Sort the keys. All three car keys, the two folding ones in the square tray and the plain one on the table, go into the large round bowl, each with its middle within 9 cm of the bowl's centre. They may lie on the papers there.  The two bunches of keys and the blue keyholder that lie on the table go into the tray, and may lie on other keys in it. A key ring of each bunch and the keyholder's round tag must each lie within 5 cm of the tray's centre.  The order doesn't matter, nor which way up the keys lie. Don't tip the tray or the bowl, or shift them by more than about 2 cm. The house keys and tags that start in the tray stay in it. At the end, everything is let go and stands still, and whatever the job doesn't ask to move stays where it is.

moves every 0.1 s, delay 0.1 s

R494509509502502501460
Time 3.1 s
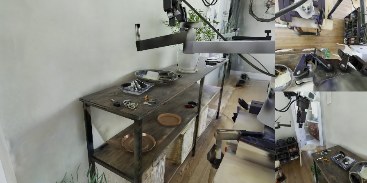C519 R537503424509592462441474424089e632411392

R488518519505504502460
R482527528507506502463
R481532534508508501474
R480534536509509500484
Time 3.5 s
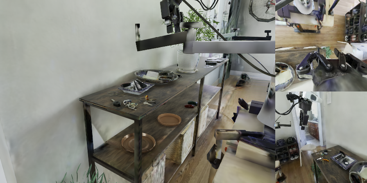C519 R533507428505594465439475424059e630411393

R486525528507507500495
R486524528508507500500
R484524529509507500500
R482527533510508500500
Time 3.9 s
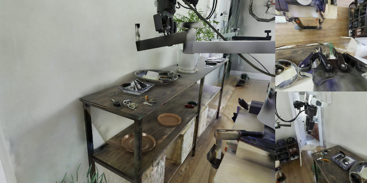C519 R528515437501596471435479427048e624411397

R487522526507506499500
R486524527507507499500
R483525530508508499500
R480527535510509500500
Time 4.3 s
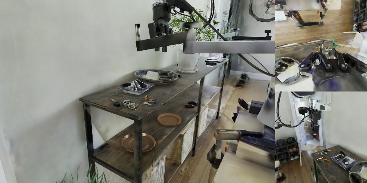C519 R524523444499598478430483430048e618411400

R484521527508507499500
R482522528508507499500
R480523531508508499500
R477526536509509499500
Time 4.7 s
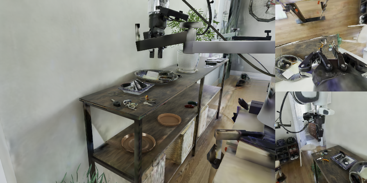C519 R519530451497599486425488434048e612412404

R481521529507507499500
R480523530507507499500
R478524532508508499500
R476526536509509499500
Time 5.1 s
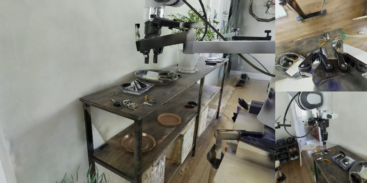C519 R515537459496600493421493439048e605414408

R481521529507507499500
R480523531507508498500
R479524533508509498500
R477525536509509498500
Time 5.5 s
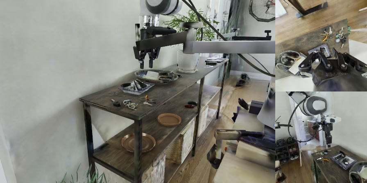C519 R510544466497600500417497445048e598417413

R480522531507508499500
R481521528507507499500
R483517525506506499500
R484514523506506499500
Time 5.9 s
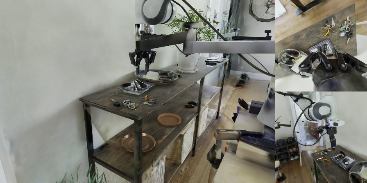C519 R506551474498600507413502451048e591421417

R485512520505505499500
R487510518505504499500
R488508516504503499500
R489506514504503499500
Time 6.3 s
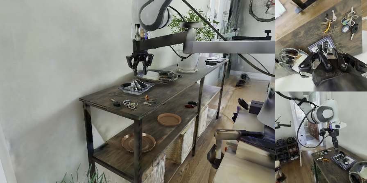C519 R503555478499599511411504455048e586424420

R490505513504503499500
R491505513504503499500
R491505513504503499500
R493504511503502499500
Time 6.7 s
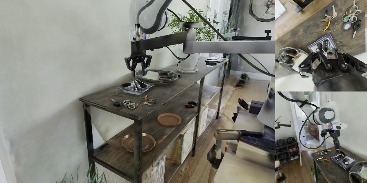C519 R501557480500599513410505457048e584426421

R494502509503502500500
R495500508
R496499507
R496499506
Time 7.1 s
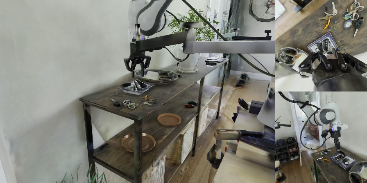C519 R501558481500599513409506458048e583427421

R496499505
R497499504
R498500503
R499500502
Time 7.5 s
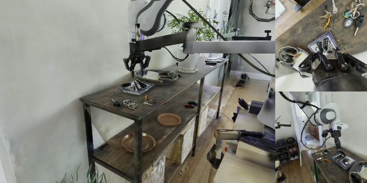C519 R500558482500599515409507459048e582427421

hold
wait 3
R500510501
R500519503
R500527504
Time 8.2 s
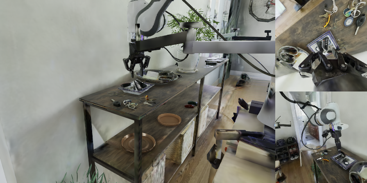C519 R500559483500599515409507459048e581428421

R500531505
R499529506
R498524506
R498518505
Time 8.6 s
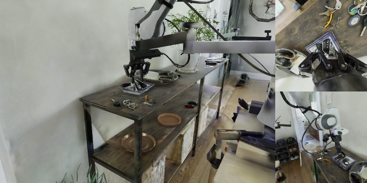C519 R500567484501599515409507459048e578431424

R498513504
R499507503
R499503503
R499500502
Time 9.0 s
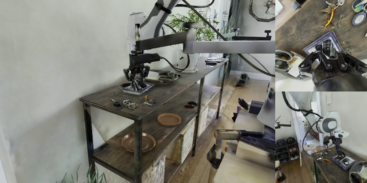C519 R500571485501599515409507459048e575434425

hold
hold
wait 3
R501500501500500500460
R501500501500500500460
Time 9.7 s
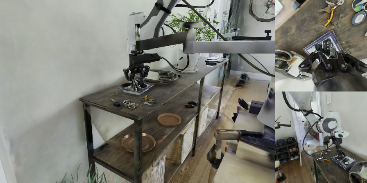C519 R499571485501599516409507459047e575434425

R501500501500500500460
R500500500500500500467
R500501499500500500468
R500501499500500500468
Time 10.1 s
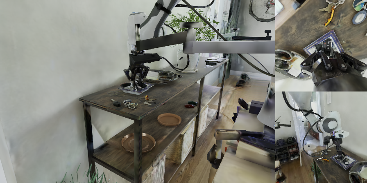C519 R499571485501599516409507459033e575434425

R500501499500500500468
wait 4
R500497499
R500494500
R500485500
R500476499
R500460499
R502446498
R505452496
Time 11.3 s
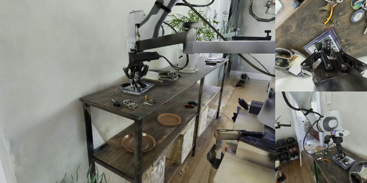C519 R498568486500599517409507459033e576433425

R506463495
R508478493
R508489493498499498490
R509493493498499498490
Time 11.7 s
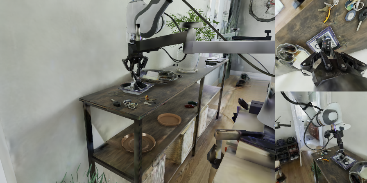C519 R497559487499598517409506460033e580429423

R508494493498499498490
R507493493
R505493494
R503494496
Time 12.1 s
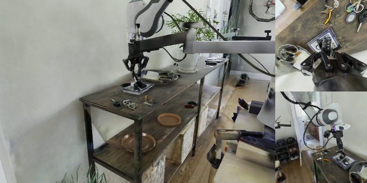C519 R499558486501599517409508460033e581428422

R502496497
hold
hold
R499502500
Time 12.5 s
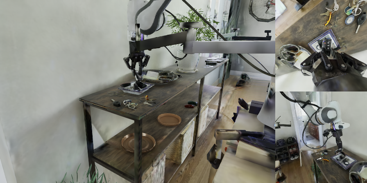C519 R500557485501599516409507459033e582427421

R498502501
R498502501
R498501502
R498501502
R498501502
R498501502
R498501502
R498501502
R498501502
R498501502
R498501502
R498501502
R503501514499499500490
R508502525498498500490
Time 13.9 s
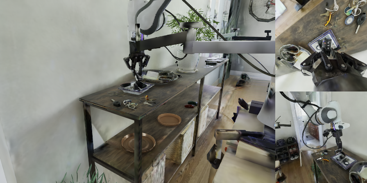C519 R500557485501599515409507459033e582427422

R514501538498496500490
R518501546497496500490
R518501547497495499490
R517501545497495499490
